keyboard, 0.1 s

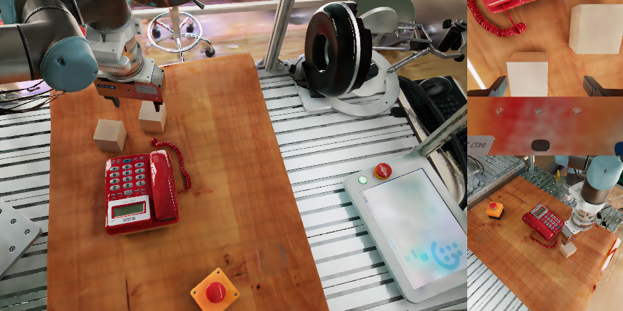R -183 714 488, 0 100 0, -100 0 8, 91. Camera 817, 7 89 45, 100 -8 0

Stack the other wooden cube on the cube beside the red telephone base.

> f2
